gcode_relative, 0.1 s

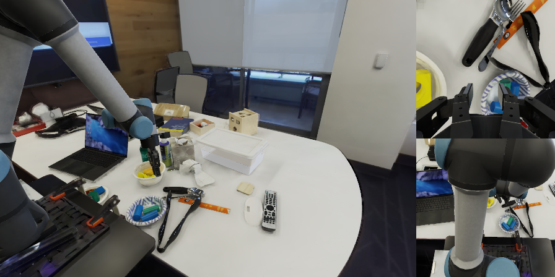R 447 -59 121, -22 -31 -92, -47 -80 38, 37. Camera -52 -639 641, 75 48 -45, 52 -85 -4

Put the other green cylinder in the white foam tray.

G91 G1 X-14.6 Y-2.4 Z-3.3
